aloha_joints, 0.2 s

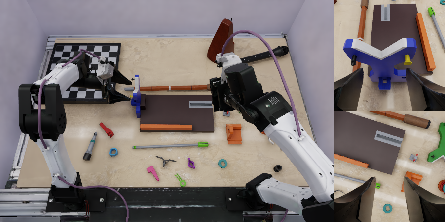R joints 30 63 67 -47 10 9, 269 -176 238, 71 21 -67, 28 -96 0, 42. L joints -1 115 81 -52 79 87, 375 138 127, 0 -98 -19, -100 1 -3, 63. Camera -165 -13 957, 48 1 -88, 0 -100 -1
[-0.022, 2.006, 1.415, -0.901, 1.376, 1.526, 0.72, 0.531, 1.098, 1.168, -0.812, 0.181, 0.158, 0.48]

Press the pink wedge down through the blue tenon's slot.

[0.017, 1.885, 1.260, -0.666, 1.307, 1.240, 0.73, 0.697, 1.068, 1.073, -0.781, 0.322, 0.293, 0.47]
